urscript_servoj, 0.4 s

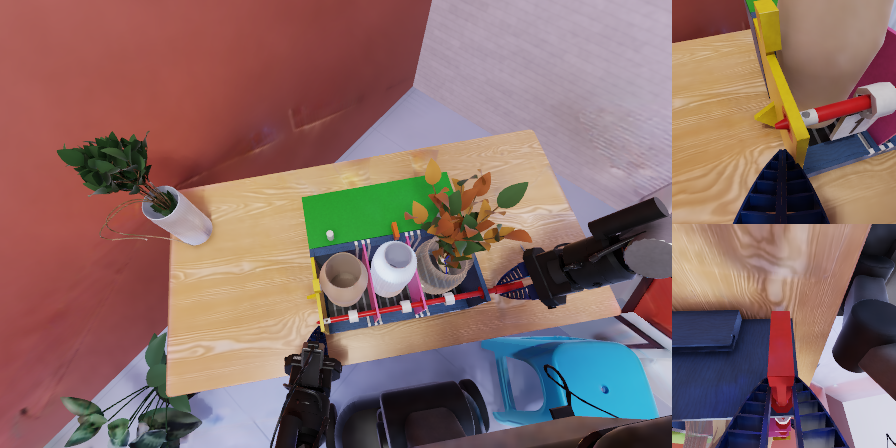R joints -16 -80 32 -115 -98 55 23, 264 -223 142, 0 47 -88, -100 2 1, 18. L joints 45 24 -12 -127 32 14 115, 253 211 98, 82 -23 -53, -28 -96 -1, 0. Camera 199 138 895, 37 -2 -93, -19 -98 -5
servoj([-0.2713, -1.4015, 0.5603, -2.0039, -1.7125, 0.9609, 0.4059]) # right
rq_move(211) # right
servoj([0.7927, 0.4121, -0.2046, -2.2178, 0.5506, 0.2407, 2.0055]) # left
rq_move(255) # left

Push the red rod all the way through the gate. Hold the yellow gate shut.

servoj([-0.2886, -1.3865, 0.5725, -2.0180, -1.6863, 0.9614, 0.4412]) # right
rq_move(255) # right
servoj([0.7933, 0.4135, -0.2081, -2.2199, 0.5523, 0.2433, 2.0046]) # left
